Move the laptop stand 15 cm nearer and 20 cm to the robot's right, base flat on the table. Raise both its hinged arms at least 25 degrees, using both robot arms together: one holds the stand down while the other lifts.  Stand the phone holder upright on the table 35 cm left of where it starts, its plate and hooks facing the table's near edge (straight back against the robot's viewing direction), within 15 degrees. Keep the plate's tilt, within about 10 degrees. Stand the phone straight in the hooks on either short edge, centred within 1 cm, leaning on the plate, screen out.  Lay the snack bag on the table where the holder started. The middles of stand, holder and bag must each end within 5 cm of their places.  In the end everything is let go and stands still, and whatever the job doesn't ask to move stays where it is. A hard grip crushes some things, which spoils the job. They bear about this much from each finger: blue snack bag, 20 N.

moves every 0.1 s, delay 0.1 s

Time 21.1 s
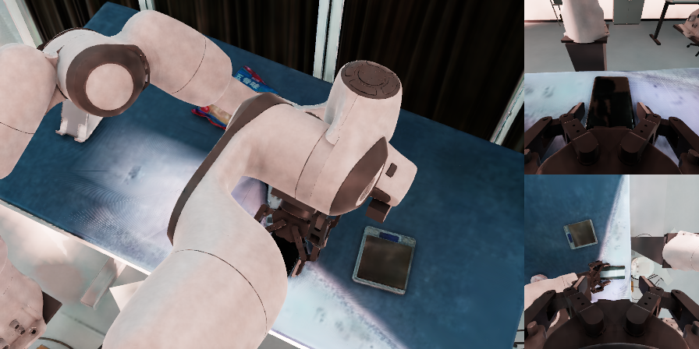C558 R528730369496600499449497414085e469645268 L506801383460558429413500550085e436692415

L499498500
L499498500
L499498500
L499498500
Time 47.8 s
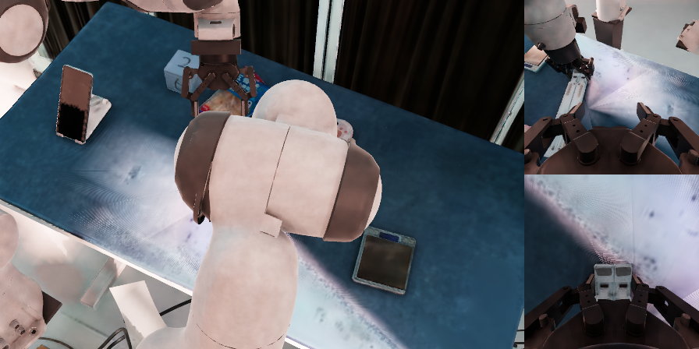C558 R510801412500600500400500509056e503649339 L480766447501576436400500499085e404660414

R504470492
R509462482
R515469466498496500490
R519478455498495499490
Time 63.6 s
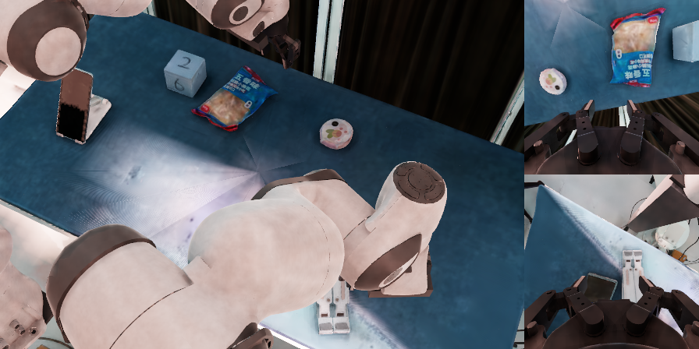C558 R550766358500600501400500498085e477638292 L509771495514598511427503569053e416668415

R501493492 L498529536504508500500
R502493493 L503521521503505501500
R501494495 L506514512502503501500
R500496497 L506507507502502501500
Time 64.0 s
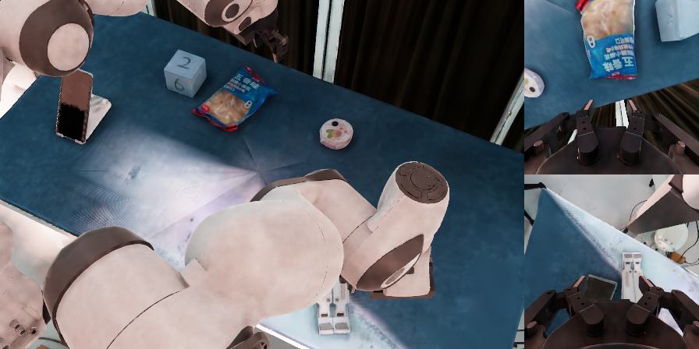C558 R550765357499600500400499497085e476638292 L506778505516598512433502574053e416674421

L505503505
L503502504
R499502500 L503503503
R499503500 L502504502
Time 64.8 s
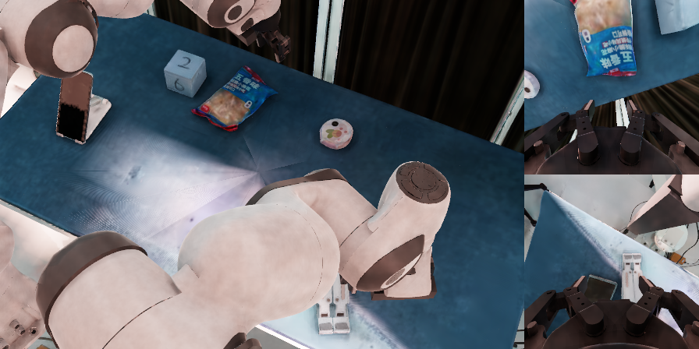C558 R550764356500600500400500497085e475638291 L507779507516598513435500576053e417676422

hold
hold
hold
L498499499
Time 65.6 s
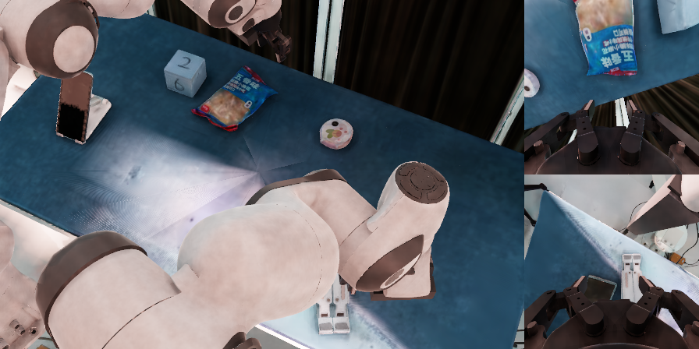C558 R550764356500600499400500496085e475638291 L508779507516598514434501575053e417677422

L498500499
L498500499
L498500499
L498500499
L498500499
L498500499
L496509502500498501500
L494519505500495501500
L495533504500496500500
L499545503
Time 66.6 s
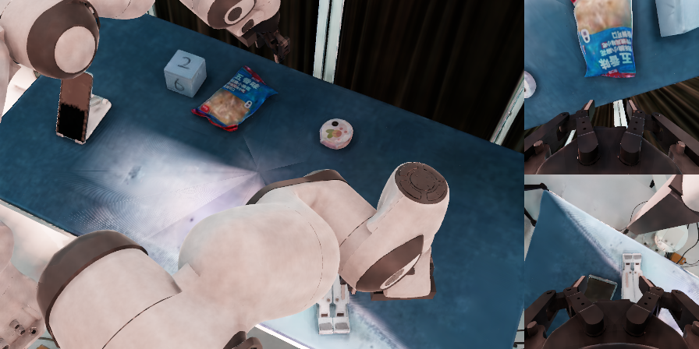C558 R550764356500600500400500496085e475638291 L506781507514598514432500573053e417677422

L503537503
L506534504
L507530505502499497500
L506524505503499497500
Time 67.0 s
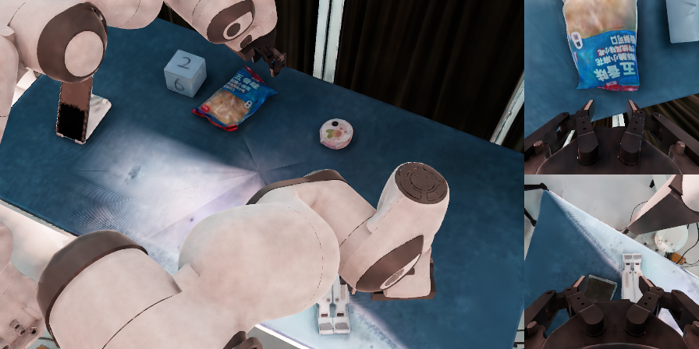C558 R550764356500600500400500496085e475638291 L504792506513598512431500573053e419682424

L504522504503500497500
L496513496502498497500
L487506489502495498500
L479501483502490498500
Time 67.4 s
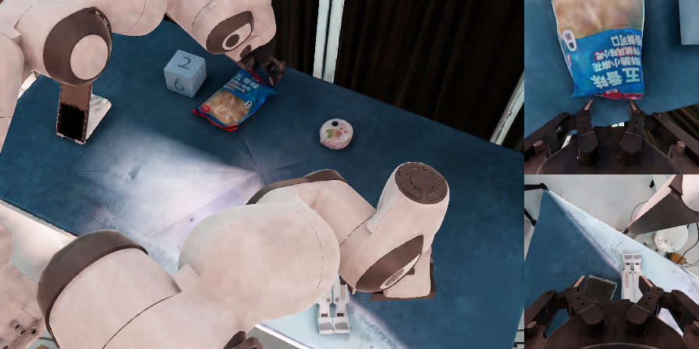C558 R550764356500600500400500496085e475638291 L503798506513598513430500572053e419684425

L473497478502487498500
L470494473501485499500
L469493469501483499500
L469493467501483499500
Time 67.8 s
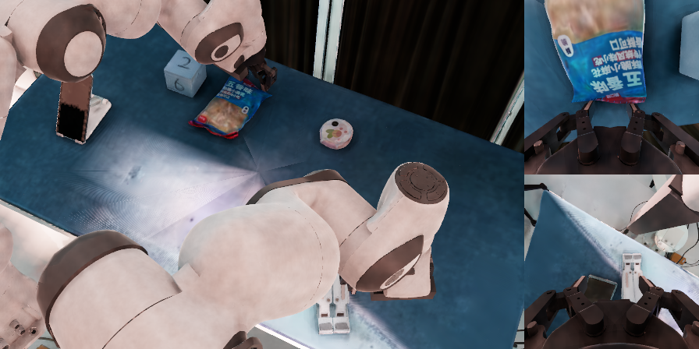C558 R550764356500600500400500497085e475638291 L497800501511598514421500562053e418678423

L470493465501482499500
L472493464501482499500
L473493463501482499500
L476493462501483498500
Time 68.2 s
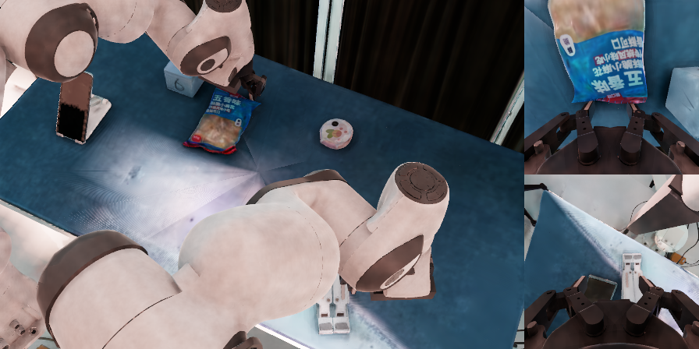C558 R550764356500600500400500497085e475638291 L489800493507599516411499546053e417671417

L477494462501483498500
L479494461501483498500
L480494461501482498500
L482494460501482498500
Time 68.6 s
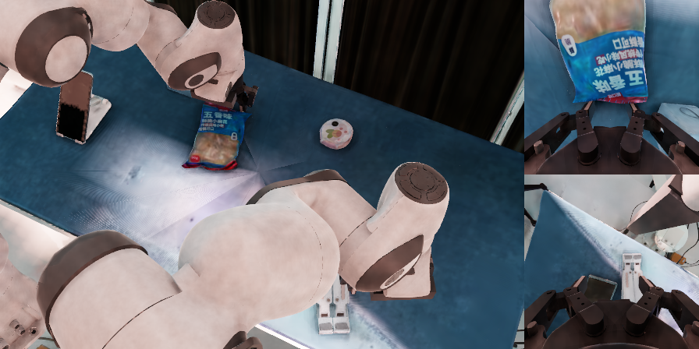C558 R550764356500600500400500497085e475638291 L483799483503599516405498530053e418664410

L485494461501483497500
L489494471501488497500
L492494473501489497500
L493495477502490497500
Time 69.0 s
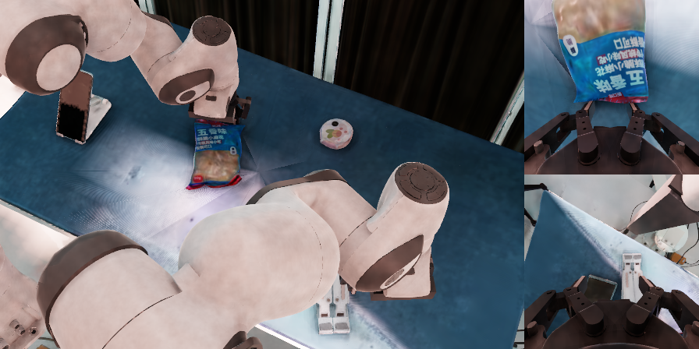C558 R550764356500600500400500497085e475638291 L479799473500599516401498514053e418660404

L494495478502491497500
L496496481501493497500
L497496483501494497500
L498496486501495497500
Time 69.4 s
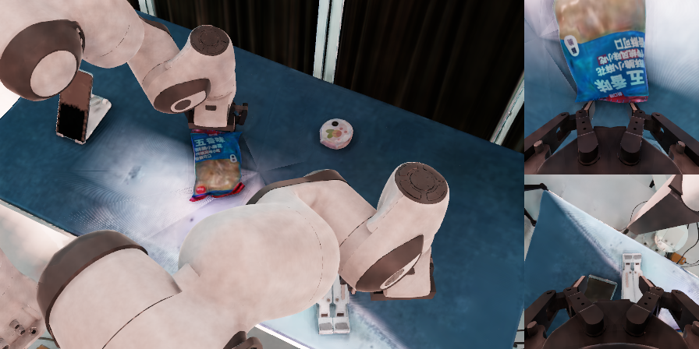C558 R550764356500600500400500497085e475638291 L477799467498599516400498505053e418657401

L499496487501495497500
L499496488501495497500
L500497488501496497500
L500497488502496497500
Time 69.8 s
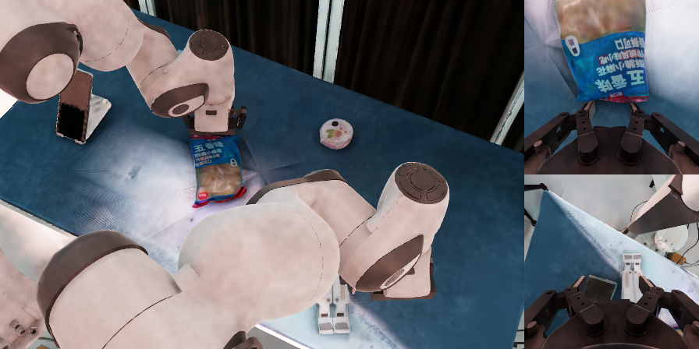C558 R550764356500600500400500497085e475638291 L476799464497599516400498499053e418656399

L500497490502497497500
L501497493501498498500
L501497495
L501496498
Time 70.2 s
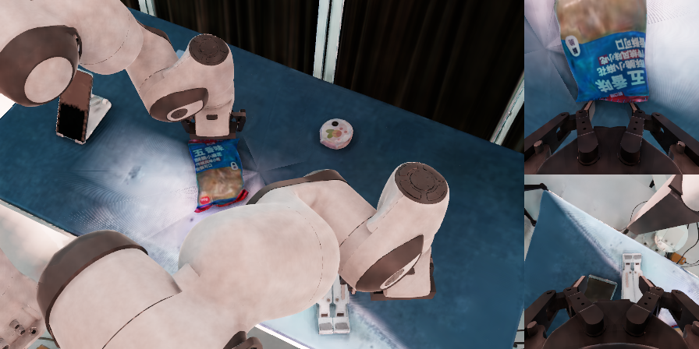C558 R550764356500600500400500497085e475638291 L475799462497599516400498495053e418655397

L501497498
L501497498
L501497498
L501498498
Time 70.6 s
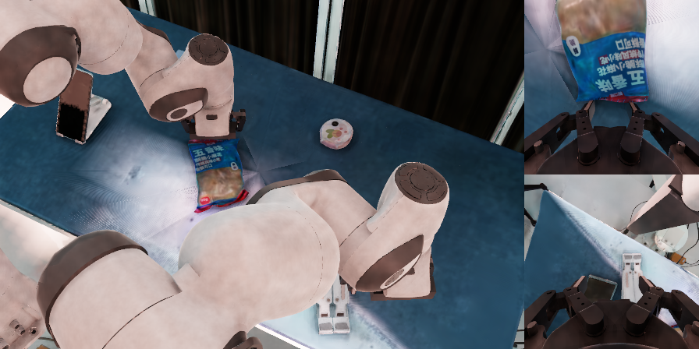C558 R550764356500600500400500497085e475638291 L475798461497599517400498495053e418655397

L501499499
hold
hold
hold
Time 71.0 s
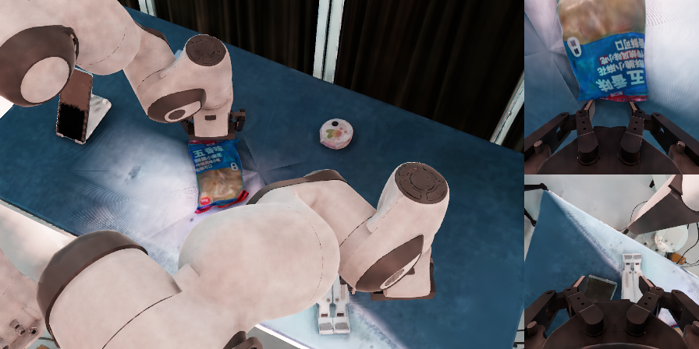C558 R550764356500600500400500497085e475638291 L475798461499599517400499495053e417655397

hold
L500496509
L499491517
L499471518497500499531
L499452516494501500531
L499430510491502500528
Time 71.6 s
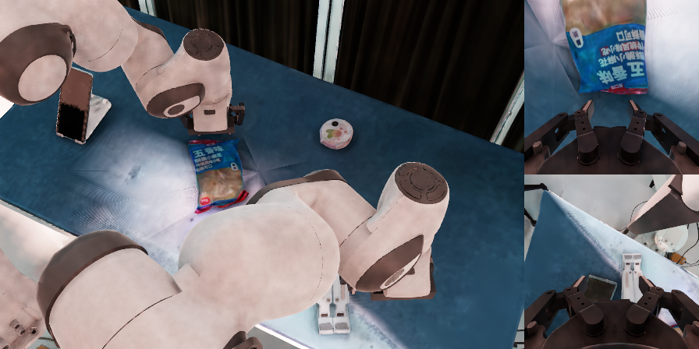C558 R550764356500600500400500497085e475638291 L475794464500598517400501494060e415653396

L500415503489502501520
L500412498488503500512
L500416496487503500500
L500434495489504500500
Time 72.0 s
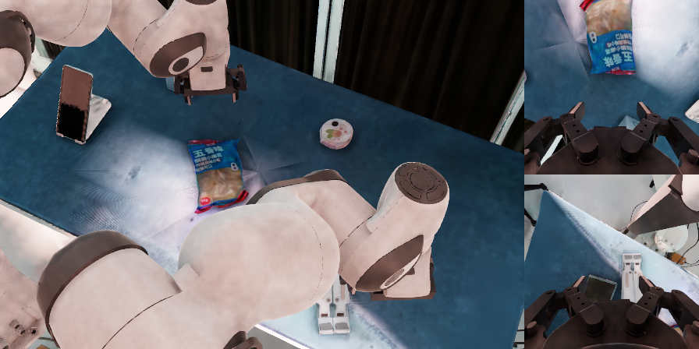C558 R550764356500600500400500497085e475638291 L475771467500600510400501493085e406646390

L500450496490504500500
L501472496492503501500
L502488496493503501500
L503498496494503501500
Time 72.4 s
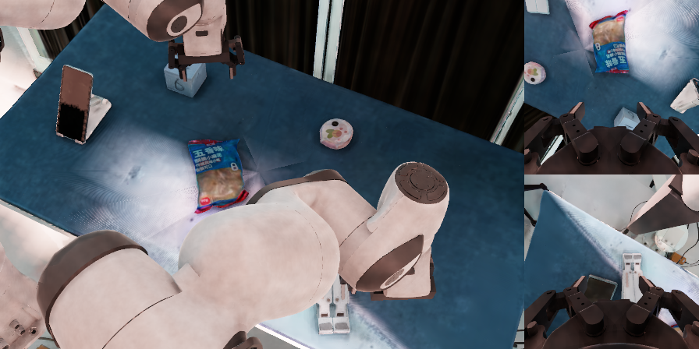C558 R550764356500600500400500497085e475638291 L474755466500600505400501493085e400643385

L503501497495503500500
L503501498495503500500
L503501499495503500500
L503500500496503500500
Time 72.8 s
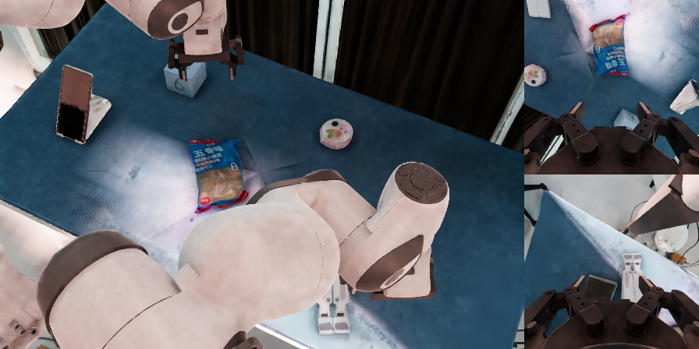C558 R550764356500600500400500497085e475638291 L474755465500600503400500494085e400643385

L503500502
L503501502
L502501501
hold
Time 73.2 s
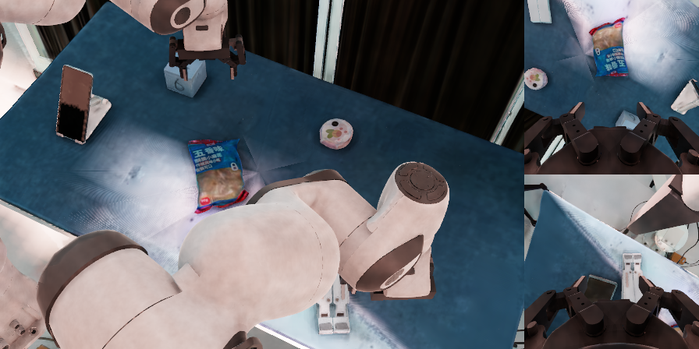C558 R550764356500600500400500497085e475638291 L475755466500600500400500496085e400643386

hold
hold
hold
hold
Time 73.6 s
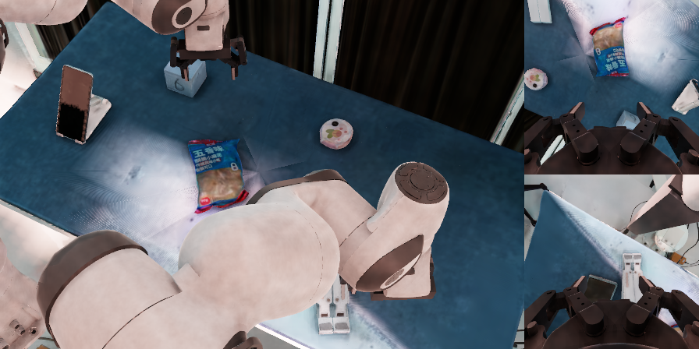C558 R550764356500600500400500497085e475638291 L475755466500600500400500496085e401643387

hold
hold
hold
hold
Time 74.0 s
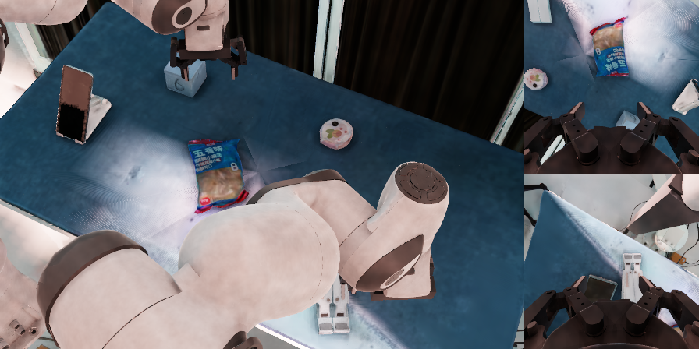C558 R550764356500600500400500497085e475638291 L475755466500600500400500496085e401643387

hold
hold
hold
hold
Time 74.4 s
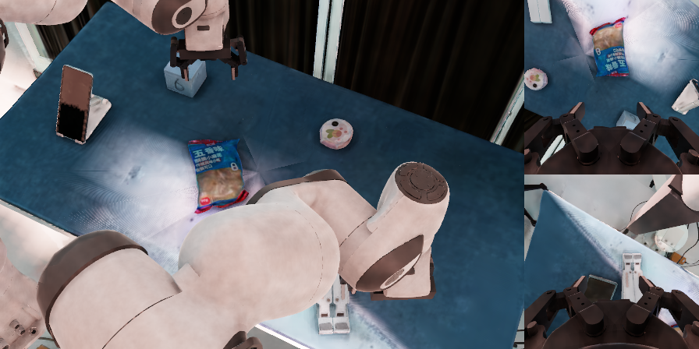C558 R550764356500600500400500497085e475638291 L475755466500600500400500496085e401643387

hold
hold
hold
hold
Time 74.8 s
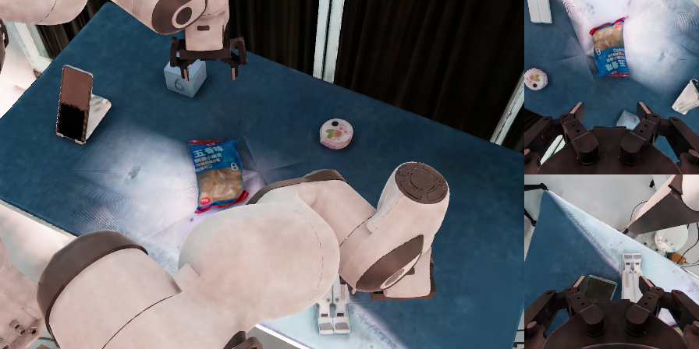C558 R550764356500600500400500497085e475638291 L475755466500600500400500496085e401643387

done
